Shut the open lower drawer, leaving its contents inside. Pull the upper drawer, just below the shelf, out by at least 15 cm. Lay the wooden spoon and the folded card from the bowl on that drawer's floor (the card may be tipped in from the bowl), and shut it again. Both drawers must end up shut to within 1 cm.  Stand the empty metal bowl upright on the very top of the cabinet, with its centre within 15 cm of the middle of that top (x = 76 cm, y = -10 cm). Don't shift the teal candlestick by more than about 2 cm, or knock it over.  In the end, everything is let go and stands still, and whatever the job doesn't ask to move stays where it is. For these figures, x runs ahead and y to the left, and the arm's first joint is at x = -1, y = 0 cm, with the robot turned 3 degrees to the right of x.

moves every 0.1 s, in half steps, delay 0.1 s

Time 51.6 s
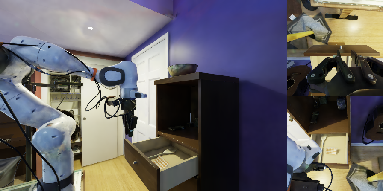C501 R481552391502600501451500587035e365469361

R508648506
R522620510
R534578513
R540550518
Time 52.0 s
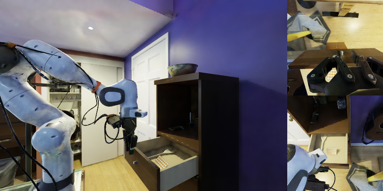C501 R483571392503600502453499588035e371466363

R555530529497496497500
R569518542499496493500
R596512560500496489500
R620512576503496484500
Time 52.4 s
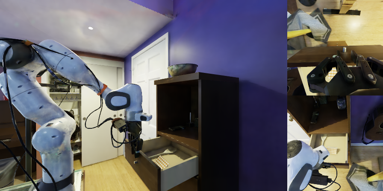C501 R490575395504600502453500588035e382461366

R638512588505496480500
R649510593504496477500
R649510593504498476500
R647510592505498474500
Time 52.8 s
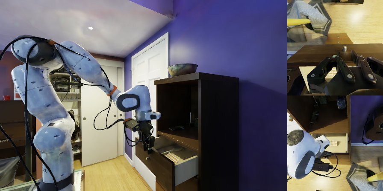C501 R507575404513599504453502588035e397458371

R635510585508498473500
R624510580509498471500
R601510567508498473500
R581508558506498476500
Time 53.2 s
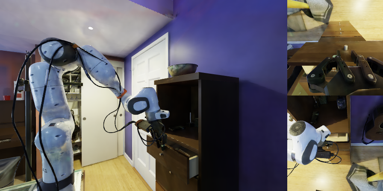C501 R526575415525596508454505589035e411457378

R561508549506496483500
R548506545504496486500
R535504540502496490500
R529504537501496492500
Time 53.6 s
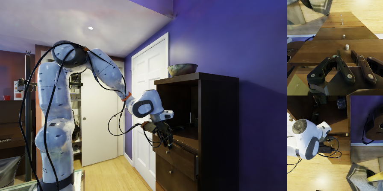C501 R536576419533594510455506589035e419458382

R524504535501496494500
R525504533502494495500
R523504532502494496500
R525504533500494496500
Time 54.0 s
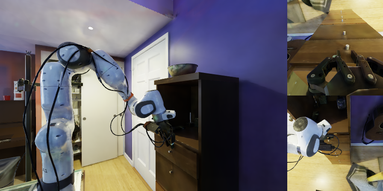C501 R540576421534594511456506590035e422459383

R521502531500492496500
R519502531500492496500
R519500531500492496500
R519498531501492494500
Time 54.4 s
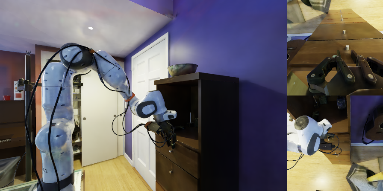C501 R541576422533594511456505590035e423459384

R491496516500492496515
R465494500498492495515
R439490486497492497523
R410488471497492497514
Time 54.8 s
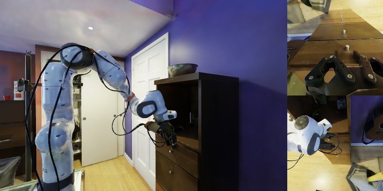C501 R541576422533594511456505590048e422459384

R416490471497492497510
R431490478497492497500
R451492487497492497500
R466498493497492497500
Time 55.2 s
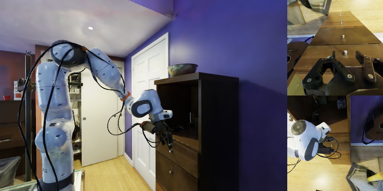C501 R534575419533594511456505590060e417458381

R472502494497492497500
R474504495497492497500
R479500497497494497500
R486498498497494497500
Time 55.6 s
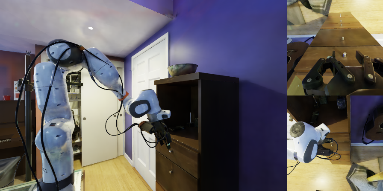C501 R531575418533594511455505589060e414458380

R493496501
hold
hold
R503502503
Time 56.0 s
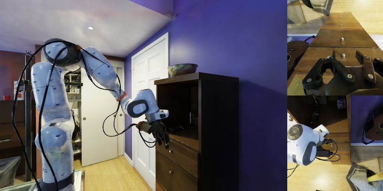C501 R529575418534593511453507588060e412457379

R504502502
R504502502
R504502502
R504502502
R504502502
R504502502
R504502502
R504502502
R504502502
R504502502
R504500500
R506500501
R504498500
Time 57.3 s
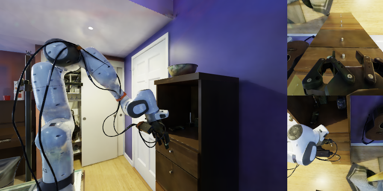C501 R529575418534593511453507588060e412457379

hold
hold
hold
hold
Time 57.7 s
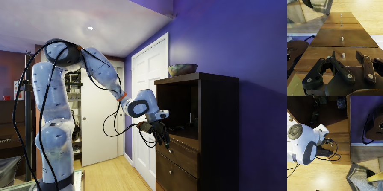C501 R530575418534593511453507588060e413457379

hold
hold
hold
hold
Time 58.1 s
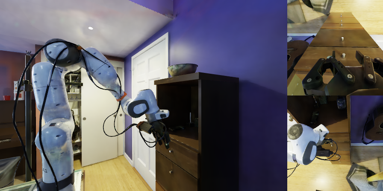C501 R530575418534593511453507588060e413457379

hold
hold
hold
hold
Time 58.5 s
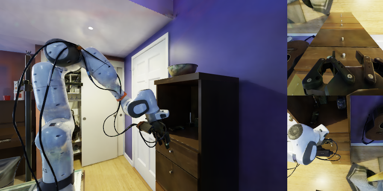C501 R530575418534593511453507588060e413457379

hold
hold
hold
hold
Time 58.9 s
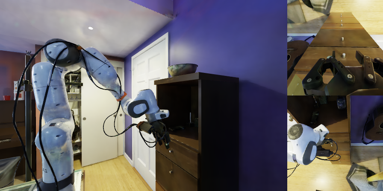C501 R530575418534593511453507588060e413457379

done
